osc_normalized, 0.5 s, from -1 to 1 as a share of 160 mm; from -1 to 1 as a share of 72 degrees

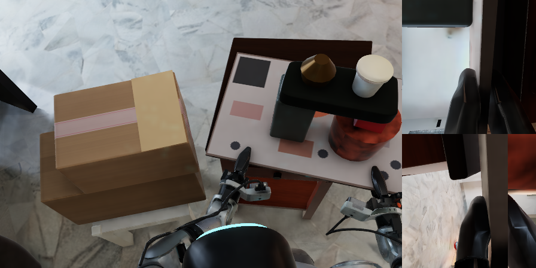R 236 -347 772, 99 -11 -7, 6 -3 100, 7. L 336 -67 775, 84 -53 -8, -7 3 -100, 7. Camera 9 19 1622, 42 2 -91, -14 -99 -9

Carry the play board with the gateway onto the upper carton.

[-0.004, -0.001, 0.133, -0.027, -0.056, -0.001, 1.00, 0.000, -0.004, 0.120, -0.023, -0.053, 0.000, 1.00]
